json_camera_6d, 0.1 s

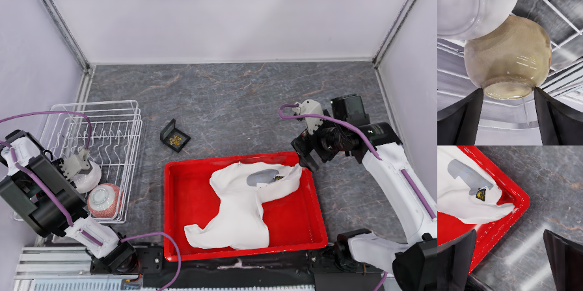R 252 16 874, -37 3 93, 69 -65 30, 85. L -500 152 945, -2 56 83, 57 69 -45, 60. Camera 957, -3 -48 -87
{"right": {"position": [0.252, 0.016, 0.874], "rotation": [-0.616, -0.755, -0.223, 0.694, -0.655, 0.299], "gripper": 0.085}, "left": {"position": [-0.500, 0.152, 0.945], "rotation": [0.821, -0.467, 0.329, 0.571, 0.688, -0.448], "gripper": 0.060}}

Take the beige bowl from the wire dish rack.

{"right": {"position": [0.252, 0.016, 0.874], "rotation": [-0.616, -0.755, -0.223, 0.694, -0.655, 0.299], "gripper": 0.085}, "left": {"position": [-0.500, 0.149, 0.943], "rotation": [0.821, -0.467, 0.329, 0.571, 0.688, -0.448], "gripper": 0.019}}
